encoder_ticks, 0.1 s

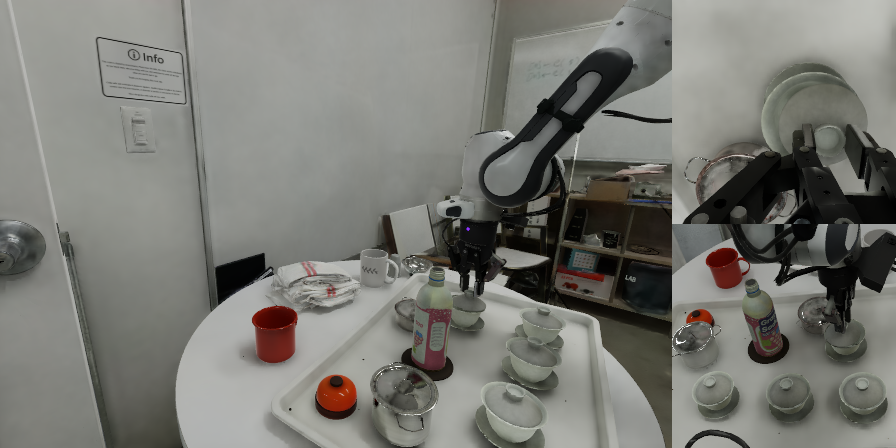R joints -10 41 -1 -107 0 148 -84, 616 -113 106, -1 0 -100, -96 27 1, 25. Camera 425 611 435, 61 -75 -26, -77 -64 2
1935,2520,2041,836,2045,3731,1090,25

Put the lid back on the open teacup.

1930,2543,2044,858,2046,3737,1082,0
